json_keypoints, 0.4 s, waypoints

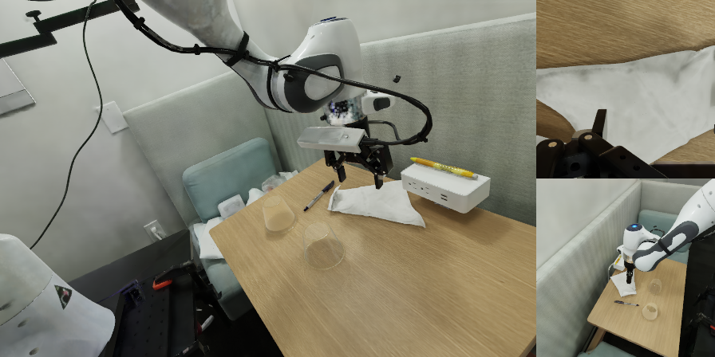R 625 77 75, -2 -1 -100, -44 90 0, 88. Camera 364 -385 447, 12 87 -47, 89 -31 -34
{"arm": {"points": [627.6, 78.2, 194.5, 648.7, 28.6, 74.4, 601.4, 126.0, 74.7]}}

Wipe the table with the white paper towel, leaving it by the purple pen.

{"arm": {"points": [637.8, 79.8, 188.5, 662.0, 31.0, 68.7, 613.9, 127.9, 68.4]}}
